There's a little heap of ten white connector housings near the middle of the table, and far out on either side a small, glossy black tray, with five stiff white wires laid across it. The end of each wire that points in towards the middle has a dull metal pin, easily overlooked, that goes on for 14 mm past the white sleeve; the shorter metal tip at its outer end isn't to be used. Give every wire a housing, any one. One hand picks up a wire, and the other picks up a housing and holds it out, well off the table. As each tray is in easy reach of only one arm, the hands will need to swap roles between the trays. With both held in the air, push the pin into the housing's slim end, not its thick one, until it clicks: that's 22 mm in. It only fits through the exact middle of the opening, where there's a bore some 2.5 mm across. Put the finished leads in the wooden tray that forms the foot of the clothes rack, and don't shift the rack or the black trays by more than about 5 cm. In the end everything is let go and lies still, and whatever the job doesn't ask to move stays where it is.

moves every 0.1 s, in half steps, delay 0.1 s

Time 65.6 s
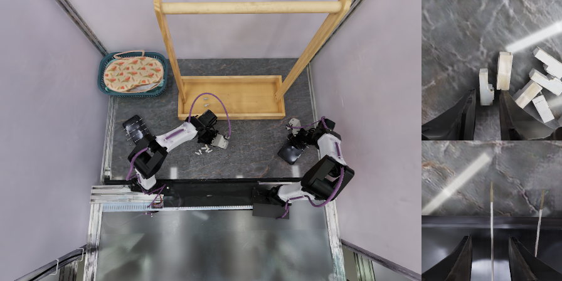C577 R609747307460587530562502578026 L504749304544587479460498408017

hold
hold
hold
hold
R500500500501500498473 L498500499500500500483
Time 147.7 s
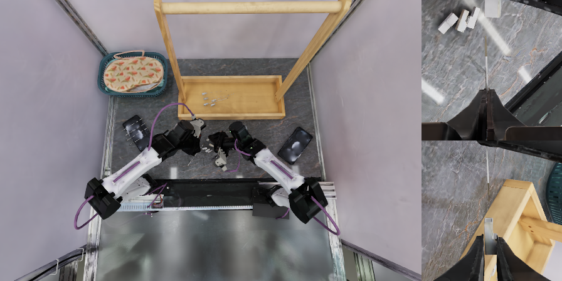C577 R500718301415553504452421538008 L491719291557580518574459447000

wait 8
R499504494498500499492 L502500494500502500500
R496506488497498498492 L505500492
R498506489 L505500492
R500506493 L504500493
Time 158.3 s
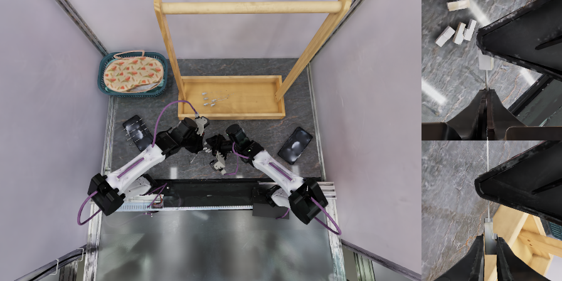C577 R498718297415553500451421536008 L494719293557580517573460445001

L500500500500500500515
R498500496 L503498502
R497500493 L505496503
R497500493 L505498503
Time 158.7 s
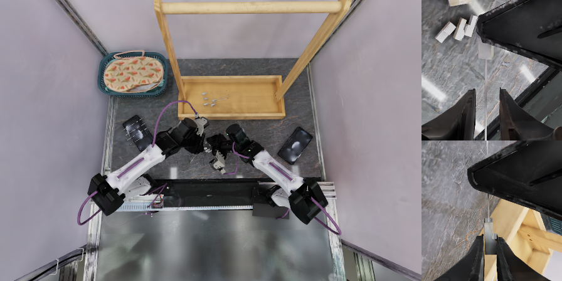C577 R498718298416554502450421536008 L494720292556581516574460446017

R497500493 L505498503
R497500493 L499488504
R497500493 L493480503
R497500493 L470460502
R498500496 L446444498
R507502507493504500492 L409446501503504502500
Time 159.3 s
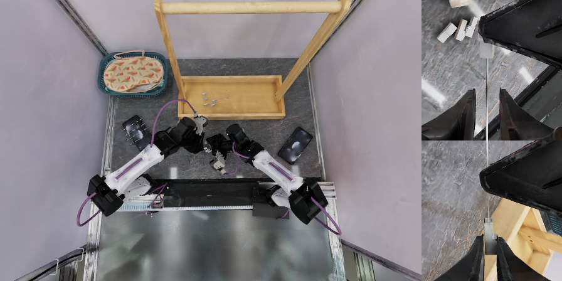C577 R498718298416554502450421537008 L493718293557581517574460446017

R519502519488512497492 L383458500505510508500
R547506549474534493492 L360496507508516517500
R570512572463552488493 L348528511511524524500
R598524599446572484493 L346556517513530528505
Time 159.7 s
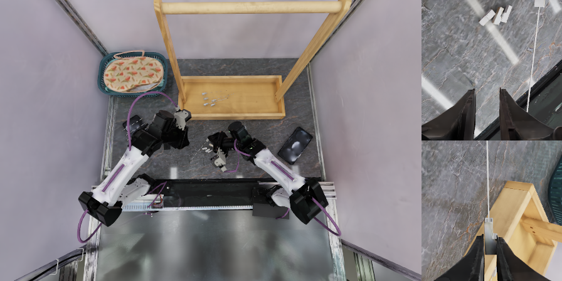C577 R501716302416554505453423543008 L475709299555580525577464446017

R617536614435586479493 L347576520514534530505
R628548622428594479493 L349590519511538531506
R636554617422598480493 L353594521510542528500
R636554610423600483492 L357594526510544525500
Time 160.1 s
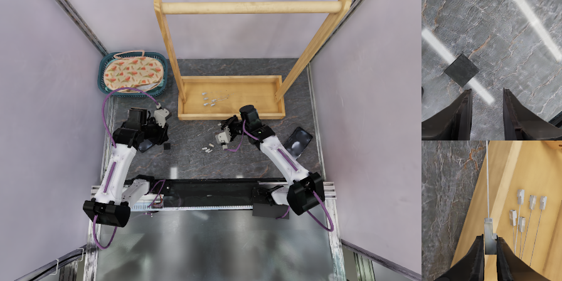C577 R514715320422560520470437571008 L452714305546583531578479441022

R637554608423602486492 L360596528509548523500
R638552604424602489492 L377594528510548518500
R637552601426602490492 L392592530511550512500
R633558593429598492492 L426586521510544507500
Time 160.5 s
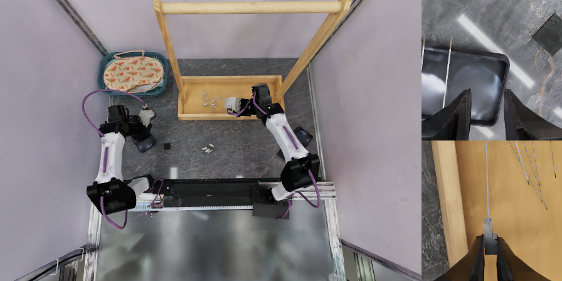C577 R533718342437571532507464593008 L427726311538588530573492432024

R627562583431594493492 L452578514509538501500
R604584556439578494492 L484560506506528499500
R585600534448564495492 L503552495503520495500
R552618500459542493492 L513540487497512493500
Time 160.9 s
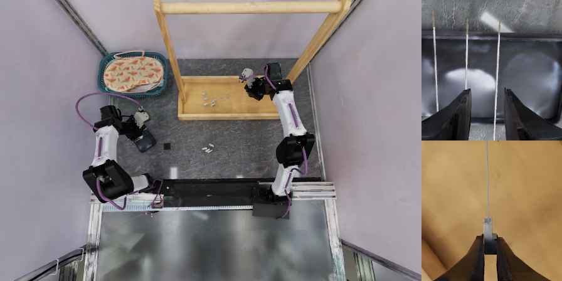C577 R554724363454581537551490585008 L415736317537588530561501421024

R530620491471528493492 L516532482495508492500
R515602491483516494492 L516526482492504490500
R509592494492510495492 L519526479492504490500
R507574500494508494492 L518526476490504489500
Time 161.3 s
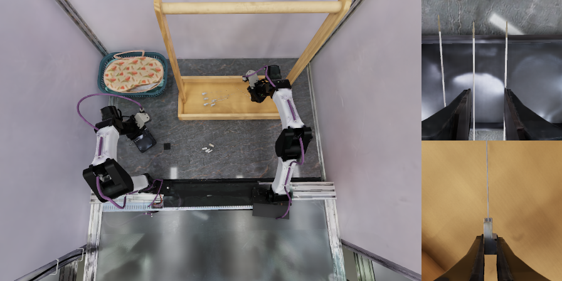C577 R558737363458585531562501579008 L414737318536588531558504419024

R506562502497506493492 L518528476490504489500
R508548503497506493492 L517524478490502489500
R508542498497504493492 L513516484493502493500
R509540497494504494492 L508506491496500495500
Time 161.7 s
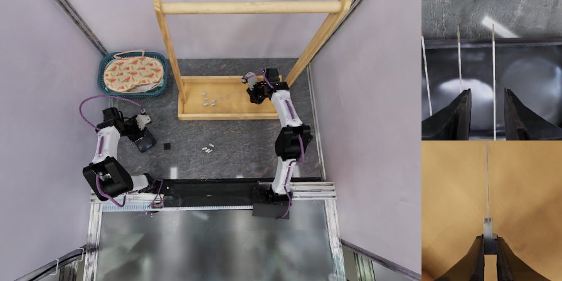C577 R558741363458585532562501578008 L416740316540587528557500418024

R509540494494504494492 L503500495
R507540493494504494492 L502500494
R507538493494504494492 L502500494
R507534493494504494492 L501500496
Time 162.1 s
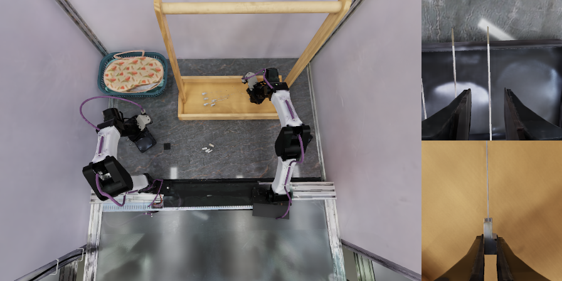C577 R559742363459585532563501578008 L417740315541587528557499418024

R505524496496504495492
R503512499
hold
R497496501
